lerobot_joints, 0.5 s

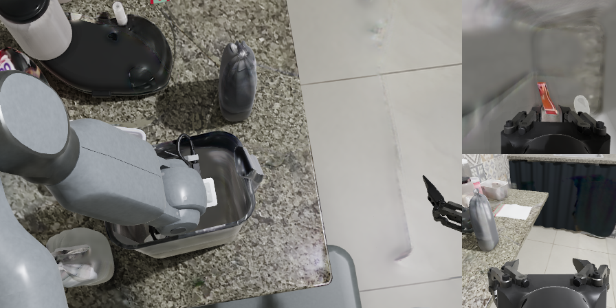R joints 44 -61 -106 139 42 -19 -16, 310 -328 243, 81 22 -54, 27 -96 2, 89. L joints 138 84 -54 -109 -98 34 -19, 347 136 48, 16 13 -98, -98 -6 -17, 29. Camera 115 33 1337, 23 -3 -97, -14 -99 0
{"right_j1.pos": 44.0, "right_j2.pos": -60.7, "right_j3.pos": -105.6, "right_j4.pos": 139.1, "right_j5.pos": 41.7, "right_j6.pos": -18.8, "right_j7.pos": -16.3, "right_grip.pos": 100, "left_j1.pos": 137.6, "left_j2.pos": 84.0, "left_j3.pos": -54.2, "left_j4.pos": -109.0, "left_j5.pos": -98.1, "left_j6.pos": 34.4, "left_j7.pos": -18.9, "left_grip.pos": 32}

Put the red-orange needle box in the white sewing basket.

{"right_j1.pos": 44.0, "right_j2.pos": -60.7, "right_j3.pos": -105.6, "right_j4.pos": 139.1, "right_j5.pos": 41.7, "right_j6.pos": -18.8, "right_j7.pos": -16.3, "right_grip.pos": 100, "left_j1.pos": 140.7, "left_j2.pos": 81.3, "left_j3.pos": -52.7, "left_j4.pos": -107.5, "left_j5.pos": -96.0, "left_j6.pos": 29.6, "left_j7.pos": -21.4, "left_grip.pos": 31}
